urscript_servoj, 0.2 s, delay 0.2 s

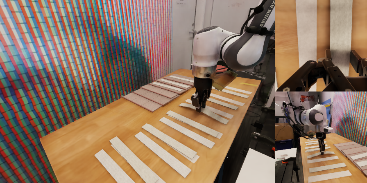R joints -7 17 20 -146 -26 158 39, 423 118 28, -1 -7 -100, 2 100 -7, 33. Camera 187 673 396, 71 -56 -43, -65 -76 -9
servoj([-0.1209, 0.2897, 0.3489, -2.5416, -0.4603, 2.7655, 0.6727])
rq_move(153)

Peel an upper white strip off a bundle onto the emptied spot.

servoj([-0.1003, 0.3235, 0.3221, -2.5281, -0.4979, 2.7858, 0.7024])
rq_move(255)
